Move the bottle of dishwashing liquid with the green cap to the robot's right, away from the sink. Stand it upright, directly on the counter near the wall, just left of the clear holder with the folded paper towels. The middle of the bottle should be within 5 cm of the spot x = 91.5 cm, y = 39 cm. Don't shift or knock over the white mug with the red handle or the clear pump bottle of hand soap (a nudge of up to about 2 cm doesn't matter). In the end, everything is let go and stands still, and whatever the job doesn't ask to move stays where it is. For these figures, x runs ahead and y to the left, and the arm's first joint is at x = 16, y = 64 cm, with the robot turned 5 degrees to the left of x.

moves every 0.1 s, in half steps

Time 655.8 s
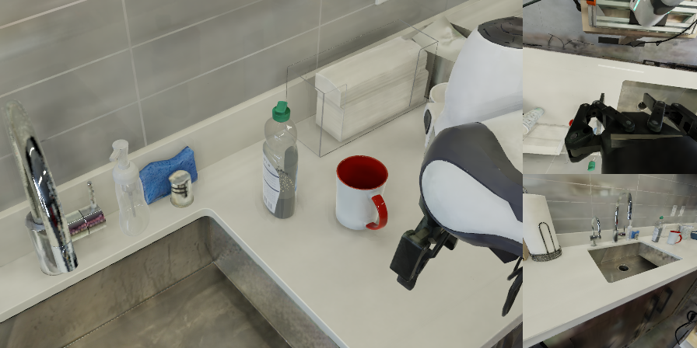C542 R552663386493600506430499428087e607585274

R489496522505504503500
R476494544512508509500
R463490570520512512500
R454490582521514515500
R450492590521516517500
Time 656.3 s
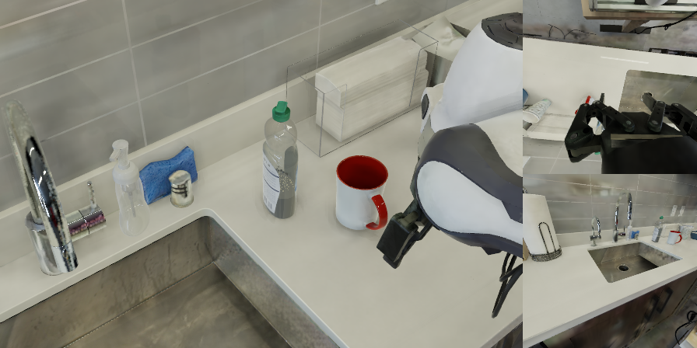C542 R548661395488598517427503432087e606583275

R459496569516512514500
R456494570516512514500
R453490578517514516500
R446486589521516519500
R456490570513512515500
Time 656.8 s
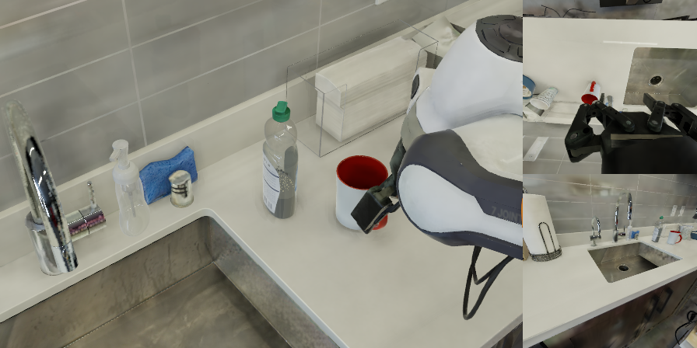C542 R541659408482594530422505438087e602579281

R456492574513512515500
R452488582517514516500
R445482595521516519500
R455486576516512514500
R454488580516512514500
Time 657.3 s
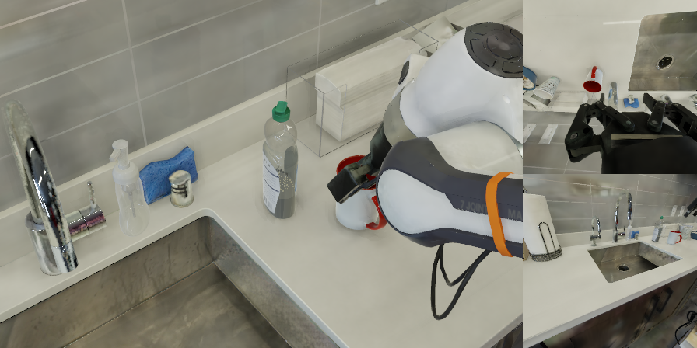C542 R535658419477588542417505444087e598576287

R451486586517514516500
R445482597521514517500
R453488578516512514500
R450490581516512514500
R448488589517514514500
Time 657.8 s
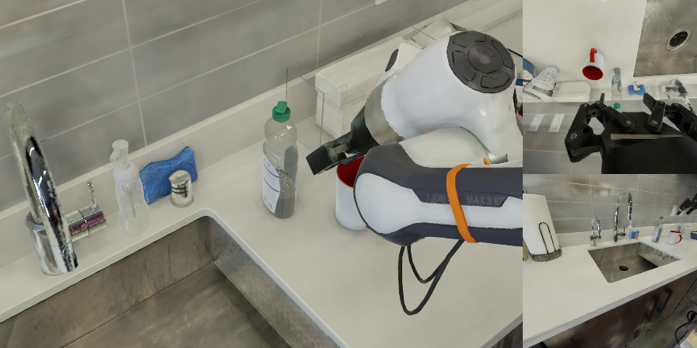C542 R528655432473579555413504451087e592571297

R446484593519514516500
R457490579516512512500
R462492574514512511500
R469492567512510509500
R474490564512510509500
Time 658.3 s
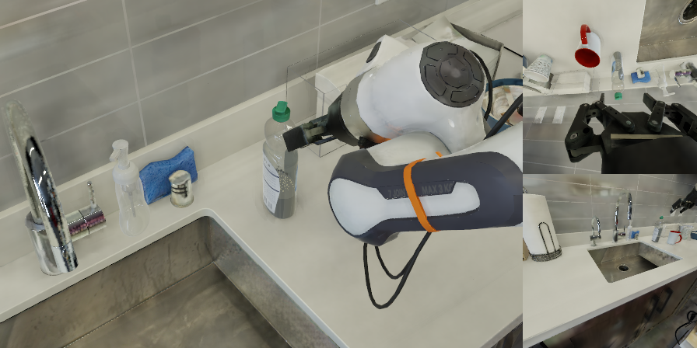C542 R521654443470571564410502456087e584569307

R479490559511510506500
R483490552509508506500
R487492542507506504500
R490492537507506504500
R491492535507506504500
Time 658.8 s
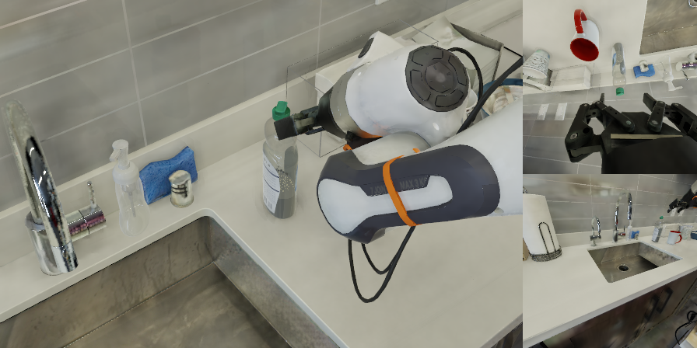C542 R518653448470568567409500459087e579569312

R489492534507504504500
R488492536507504504500
R488492536507504504500
R491494531506504501500
R495496525
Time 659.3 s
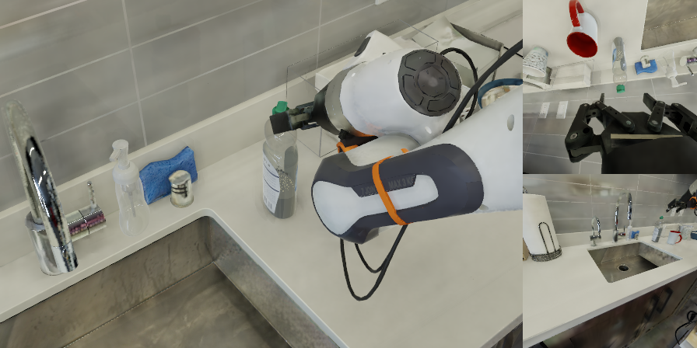C542 R517652451471565570408500461087e576569314

R495494522
R496494520
R496492518
R496494518
R497496516
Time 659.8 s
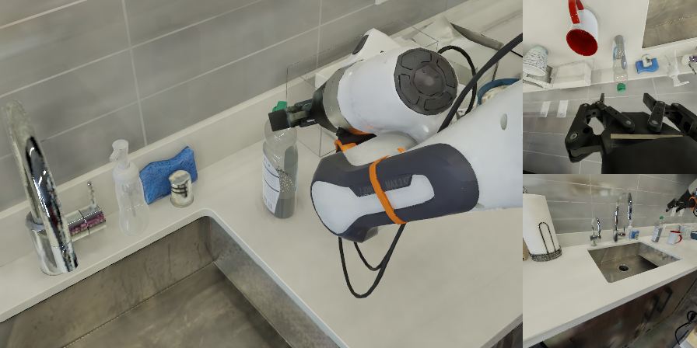C542 R517652452471565571408500462087e575569314

R498498512
R499500506
hold
hold
hold
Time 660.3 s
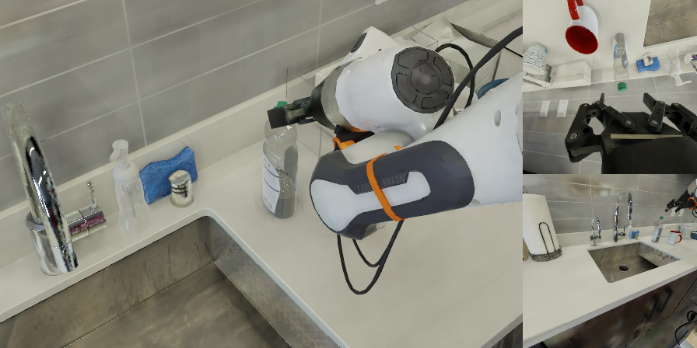C542 R516652454471564571408500462087e574569316

hold
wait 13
R495518505
R487532512498498500500
R476556528
R467576542500496502500
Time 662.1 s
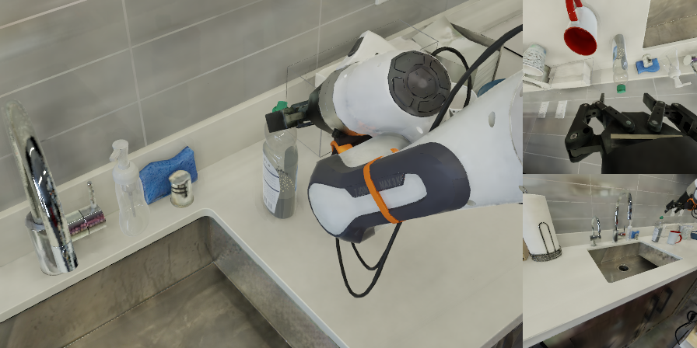C542 R515655454471565570408501461087e573569318

R468572546
R465576560
R464574572
R467560569
R464558572
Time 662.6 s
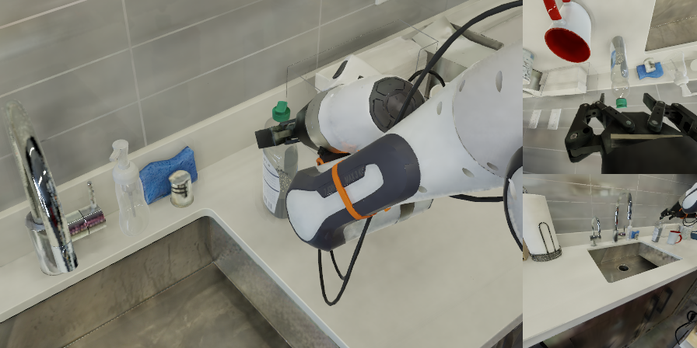C542 R511666459470565570408499461087e568571330

R463556570
R473542560
R478536555
R483532552
R487522540
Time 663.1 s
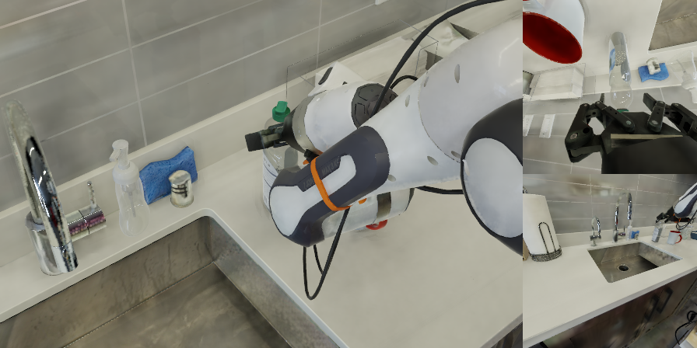C542 R507674466469565569408499460087e563575341

R489514532
R493508525
R493506521
R494504519503500497460
R496506520503500497460
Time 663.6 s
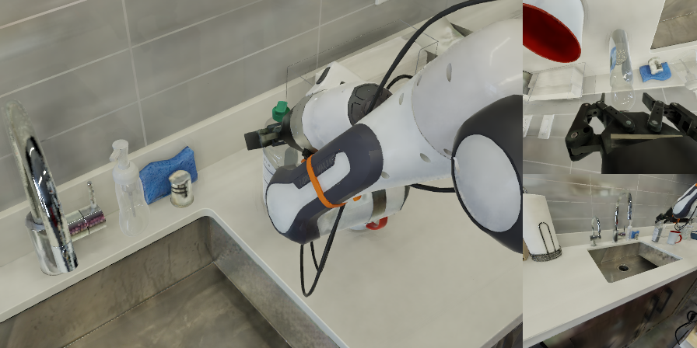C542 R507675468469565570408499460080e562576343

R495506515502500498460
R496506511502500500460
R500504508502500500460
R501502504500500500460
R502500500500500500460
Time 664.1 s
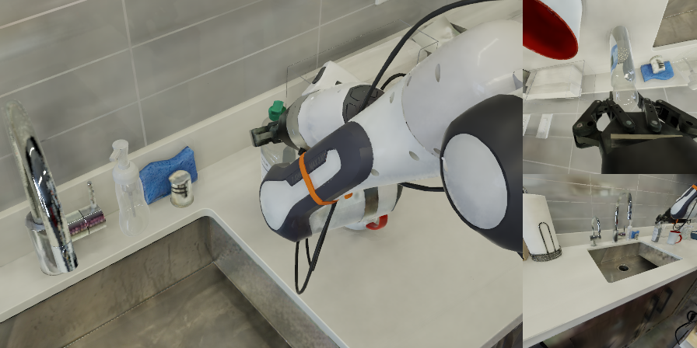C542 R506676470469564570408500460052e561577345

R502500498498500500460
R502500498498500500460
R502500498
R502500498
R502500498
R502500498
R502488498
R503476497
R502458502
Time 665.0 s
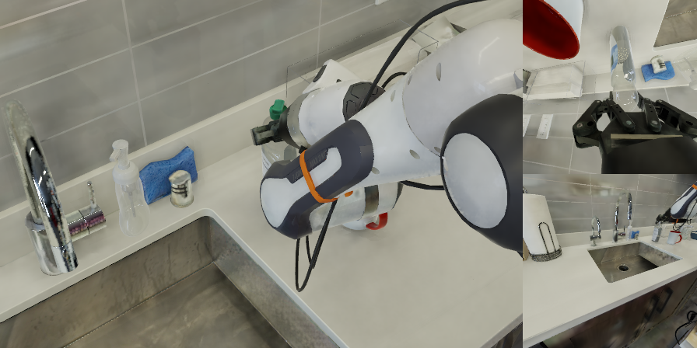C542 R506676471470565570408500460052e561577345

R501442506
R499444504
R496454499
R495468493
R494480491
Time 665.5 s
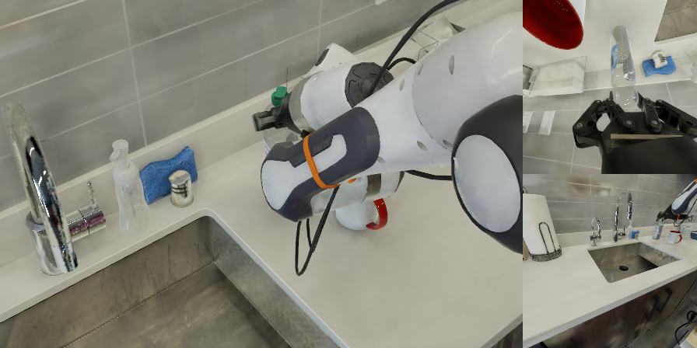C542 R507670473470565570408499461052e563576343

R494484491
R496484491
R495484493
R499486494
R501492494
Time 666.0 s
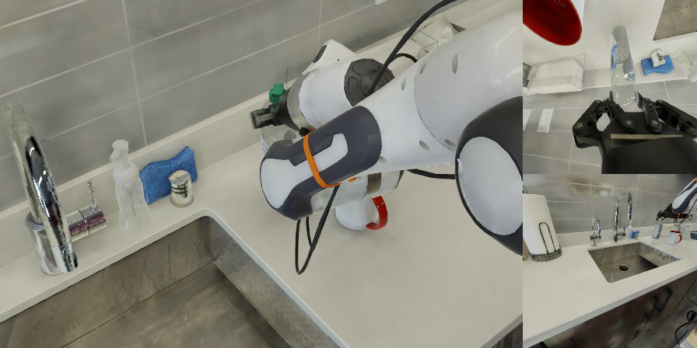C542 R506668472469565570408500460052e563575342

R503498495
R503504495
R501506494
R501506496
hold
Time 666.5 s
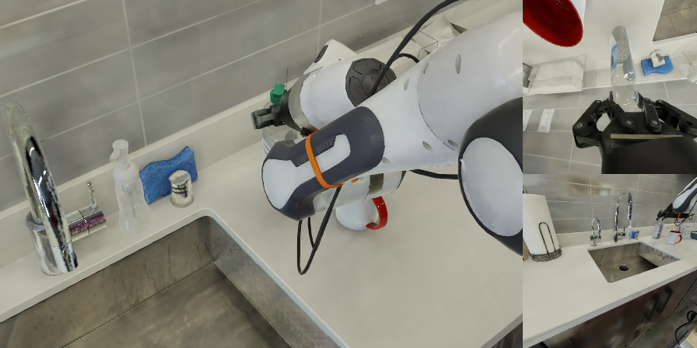C542 R506668472469565570408500460052e563575341

hold
hold
hold
R500498518
R502498537502502500490
R504498566502504500490
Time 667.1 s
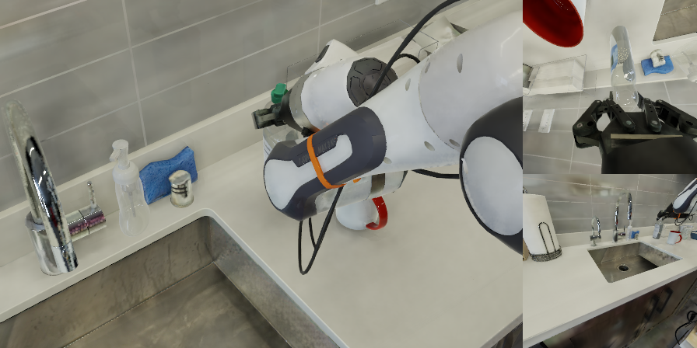C542 R507668472470565570408500460052e563575342

R502498595502506500490
R499504594
R498510606500506498490
R497514612500506498490
R495514601
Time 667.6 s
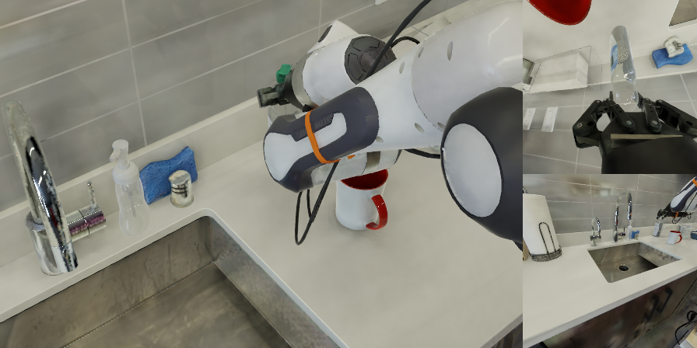C542 R509667483472564571407500463052e562578348

R490520596500504500490
R488526585500504500490
R491528580
R495524564
R495528554
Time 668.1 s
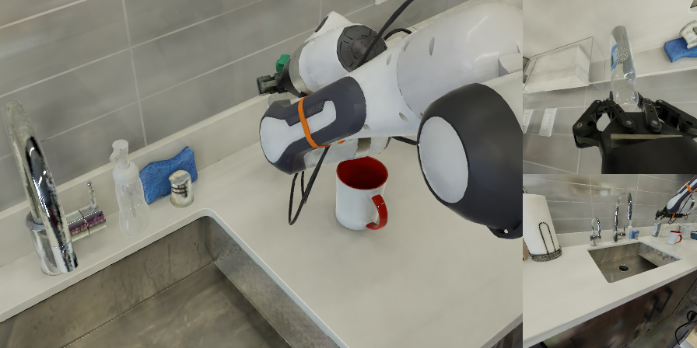C542 R509669495473564572406499466052e560584356

R493530543
R492532537
R491530533
R491526531
R492524529
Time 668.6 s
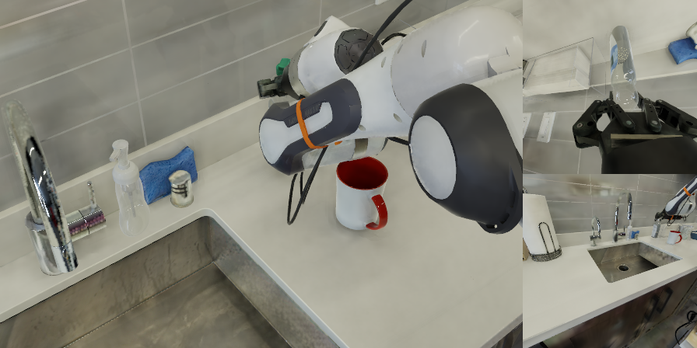C542 R509673498474565571406499466052e559586359

R492524527
R493524525
R491520525
R491514525
R489510524
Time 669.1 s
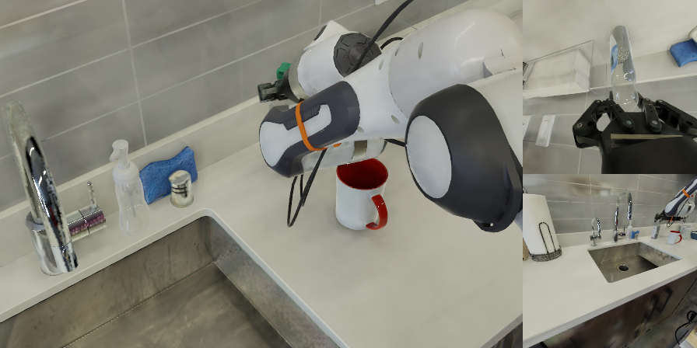C542 R509676498474566571406499466052e559587361

R491508523
R491508523
R491508523
R492508521
R493508515
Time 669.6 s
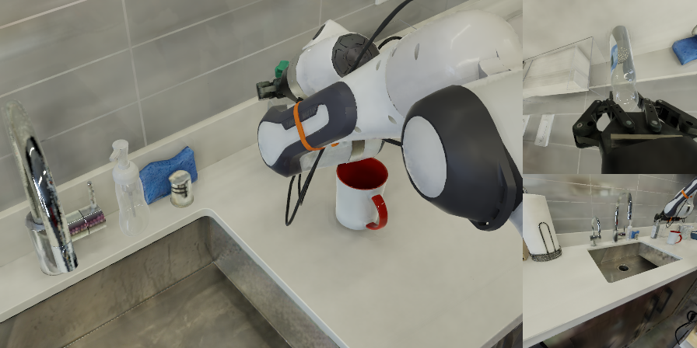C542 R508676500474564572406499466052e558588362

R496508507
R498508502
R500508498
R501508494
R503508495
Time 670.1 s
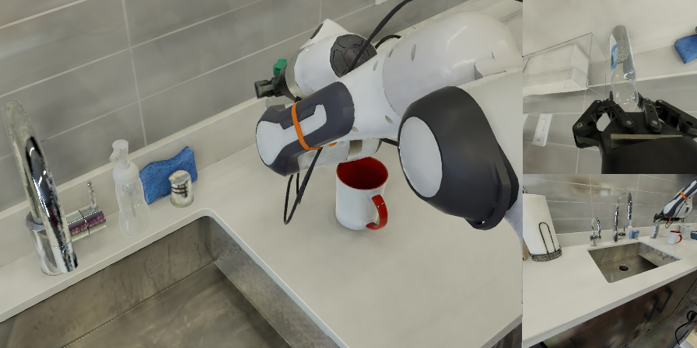C542 R508676502473564572406500466052e558589363

R503508495
R503508495
R503508495
R503508495
R503506495
